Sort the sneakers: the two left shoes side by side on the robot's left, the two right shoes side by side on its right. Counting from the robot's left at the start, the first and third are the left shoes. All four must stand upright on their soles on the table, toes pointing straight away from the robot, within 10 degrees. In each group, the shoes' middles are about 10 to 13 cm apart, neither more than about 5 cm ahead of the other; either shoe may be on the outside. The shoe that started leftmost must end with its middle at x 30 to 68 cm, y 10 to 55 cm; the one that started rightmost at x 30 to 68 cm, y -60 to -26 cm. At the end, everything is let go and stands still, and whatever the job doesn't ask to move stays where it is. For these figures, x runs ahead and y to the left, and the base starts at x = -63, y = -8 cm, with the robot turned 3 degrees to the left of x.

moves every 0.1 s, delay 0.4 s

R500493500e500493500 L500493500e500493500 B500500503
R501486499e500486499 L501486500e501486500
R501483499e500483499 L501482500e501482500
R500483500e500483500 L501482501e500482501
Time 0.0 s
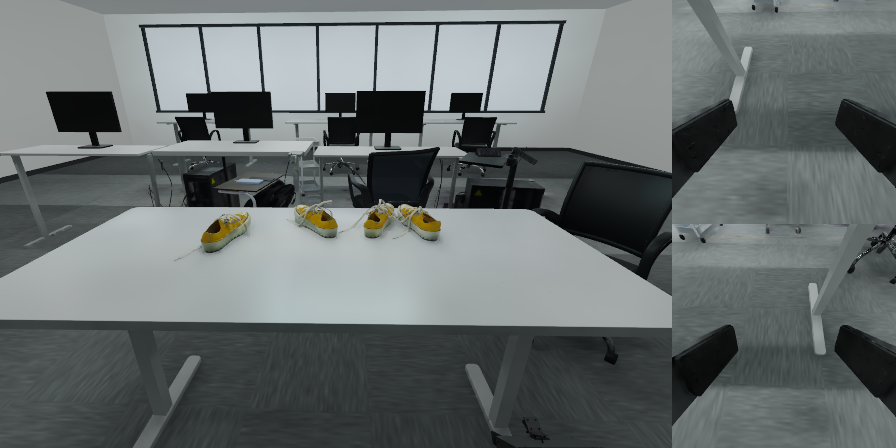C522 R601679373502568573600499499086e606636250 L402690362500568573600502499086e396639237 E500523

R500483500e500483500 L501482501e500483501
R500483499e500483499 L501482500e500483500
R501483499e500482499 L501483500e500482500
R501483499e500482499 L500483500e500482500
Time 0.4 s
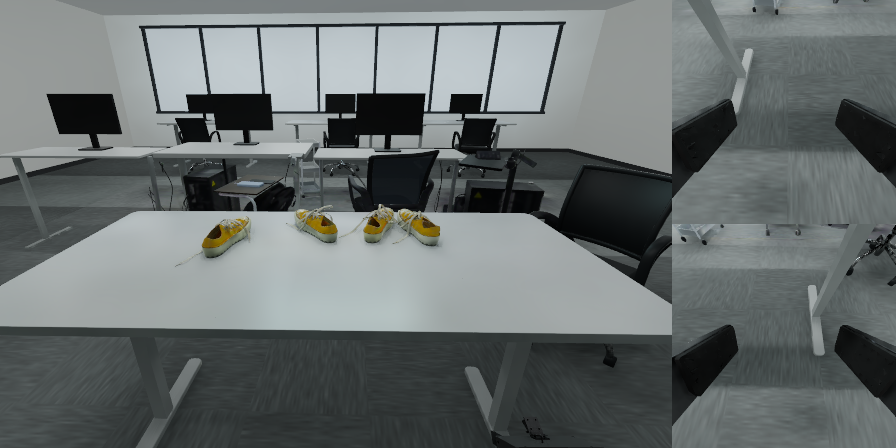C522 R601679373502568573600499499086e606636250 L401690362500568573600502498086e396639237 E500523

R500483499e500483499 L501482500e501482500
R500483500e500483500 L501482500e501483500
R501483500e500483500 L501482501e500483501
R500483499e500483499 L501483501e500482501
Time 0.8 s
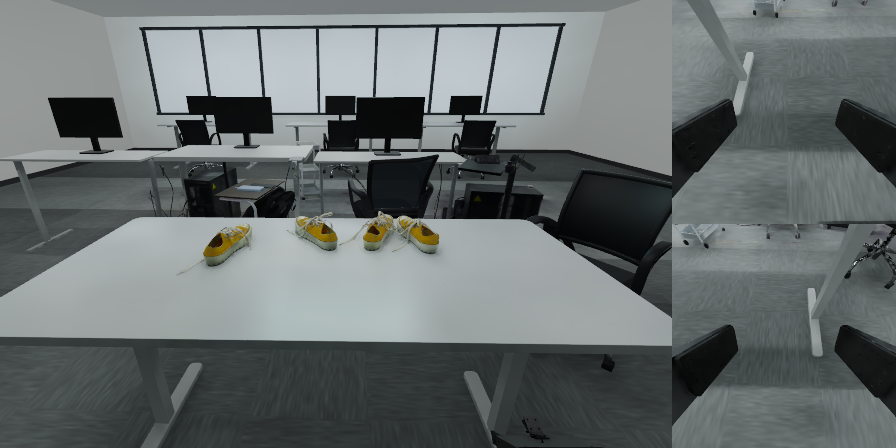C522 R601679373502568573600499499086e606636250 L402690362500568573600502498086e396639237 E500523

R500483499e500482499 L500483500e500482500
R500483499e500482499 L501482500e500482500
R501483499e500483499 L501482500e501483500
R501483500e500483500 L501482500e501483500
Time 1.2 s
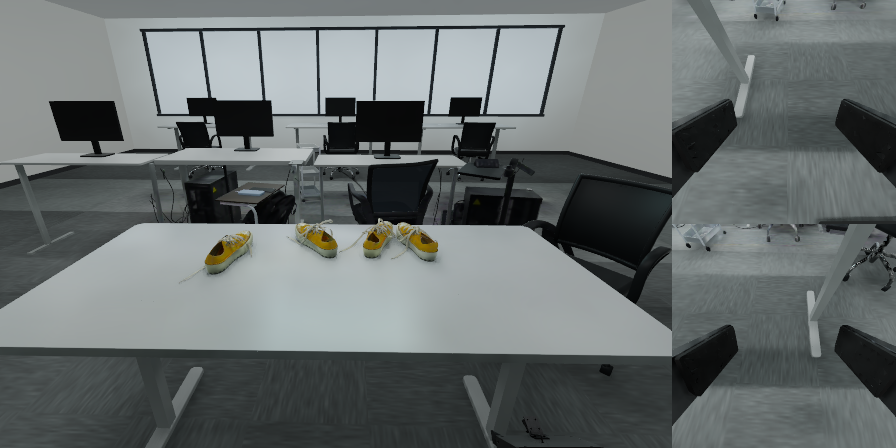C522 R601679373502568573600499499086e606636250 L401690362500568573600502498086e396639237 E500523

R500483500e500483500 L501482501e500482501
R500483499e500482499 L501482501e500482501
R501483499e500483499 L501482500e500482500
R501483499e500483499 L501483500e500483500
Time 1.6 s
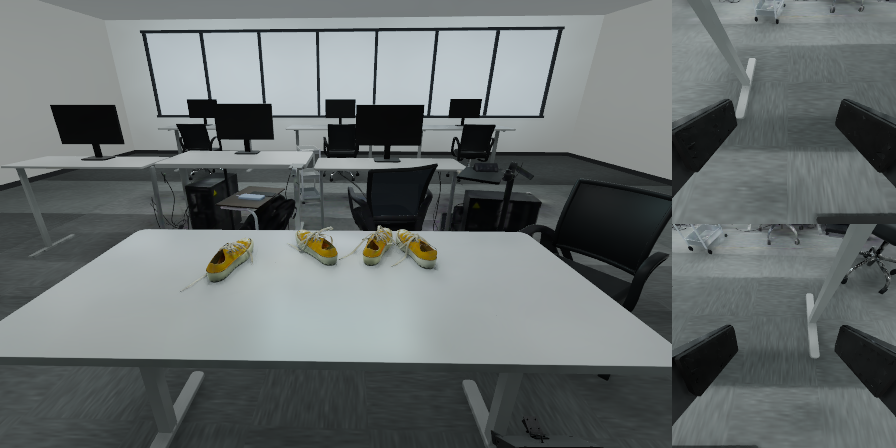C522 R601679373502568573600499499086e606636250 L402690362500568573600502498086e396639237 E500523

R500483499e500483499 L501483500e501483500
R500483500e500482500 L501482500e501482500
R500483500e500482500 L501482500e500482500
R500482499e500483499 L500482501e500483501
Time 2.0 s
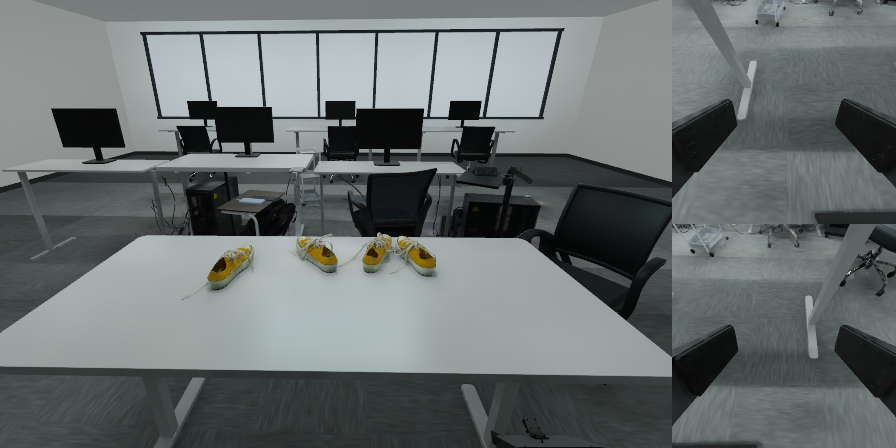C522 R601679373502568573600499499086e606636250 L402690362500568573600502498086e396639237 E500523

R501483499e500483499 L501483501e500483501
R501484499e500483499 L501483500e500482500
R500483499e500482500 L501482500e501482500
R500483500e500483500 L501483500e501483500
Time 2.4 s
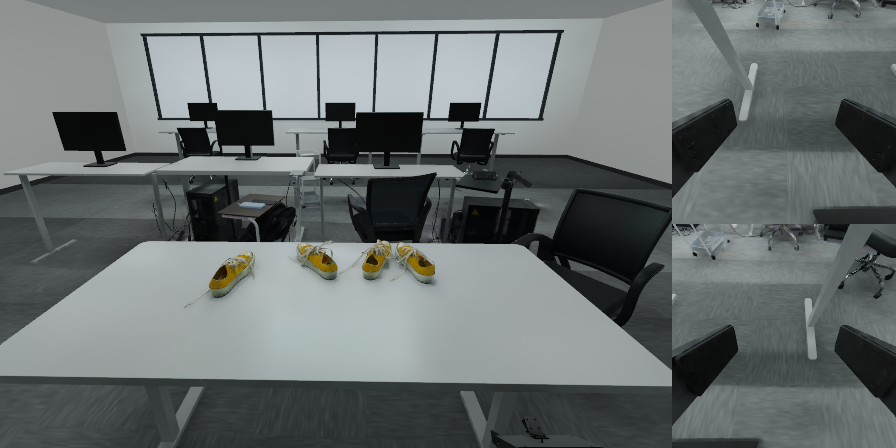C522 R601679373502568573600499499086e606636250 L402690362500568573600502498086e396639237 E500523

R501491500e500491500 L501490500e500491500
R501498499e500497499 L501496501e500497501
Re500500499 L500500501e500500501
Re500500500 L500500500e500500500
